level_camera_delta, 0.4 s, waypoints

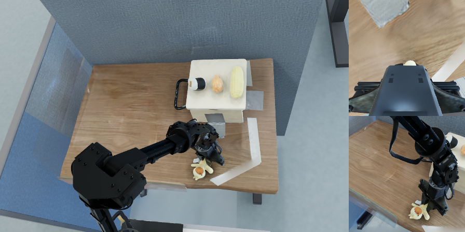R -75 742 252, -1 100 -1, 82 0 -57, 13. Camera 767, -19 87 45, 98 21 0

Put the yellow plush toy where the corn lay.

R498478499502499498490
